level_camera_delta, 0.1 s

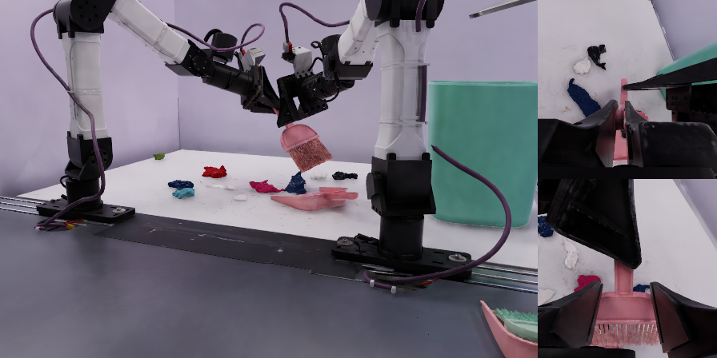R 51 106 1105, -63 35 69, 68 -17 71, 58. L 28 83 1135, 88 32 36, 48 -64 -60, 8. Camera 280, 0 23 97, 100 0 0

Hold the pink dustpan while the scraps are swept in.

R528498444495508501501 L500498502500500499492
